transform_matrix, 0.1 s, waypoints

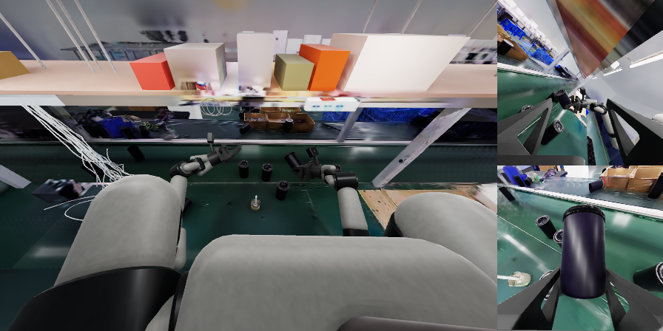R 553 -188 167, 66 53 -53, 54 -83 -15, 60. L 544 104 303, 38 -89 26, -67 -8 73, 89. Base. Camera 63 58 673, 71 0 -71, 1 -100 1
right matrix: 0.517 0.542 0.662 0.553 0.193 -0.828 0.527 -0.188 0.834 -0.145 -0.533 0.167; gripper: 0.060
left matrix: 0.631 -0.674 0.384 0.544 0.457 -0.078 -0.886 0.104 0.627 0.735 0.258 0.303; gripper: 0.089
base: 0.000 0.000 0.000

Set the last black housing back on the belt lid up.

right matrix: 0.313 0.781 0.540 0.557 0.221 -0.613 0.759 -0.151 0.924 -0.118 -0.365 0.210; gripper: 0.018
left matrix: 0.685 -0.689 0.237 0.568 0.162 -0.173 -0.971 0.019 0.710 0.704 -0.007 0.301; gripper: 0.090
